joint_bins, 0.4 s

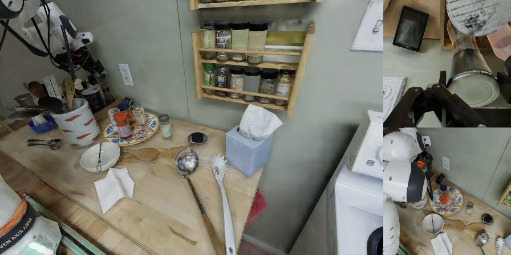R joints 8 26 29 -99 -34 136 52, 622 376 200, 34 1 -94, -2 100 0, 66. Camera 32 -528 525, 68 43 -59, 48 -87 -8

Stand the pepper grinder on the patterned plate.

119 107 134 135 149 106 109 76
